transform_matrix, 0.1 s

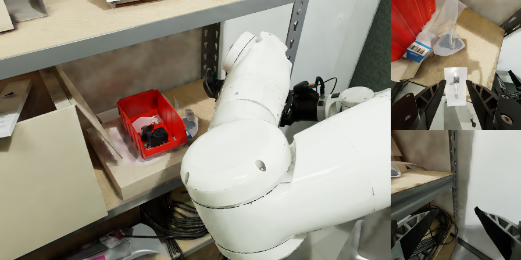R 354 -241 -48, 94 -1 -33, -1 -100 -2, 78. L 383 7 52, 30 -26 -92, -15 -96 23, 41. Camera 159 566 599, 35 -65 -68, -88 -48 0
right matrix: 0.331 -0.012 0.944 0.354 -0.020 -1.000 -0.006 -0.241 0.943 -0.017 -0.331 -0.048; gripper: 0.078
left matrix: 0.943 -0.145 0.298 0.383 -0.066 -0.963 -0.261 0.007 0.325 0.226 -0.918 0.052; gripper: 0.041

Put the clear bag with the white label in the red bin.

left matrix: 0.884 -0.227 0.409 0.383 -0.105 -0.948 -0.299 0.023 0.456 0.222 -0.862 0.067; gripper: 0.037
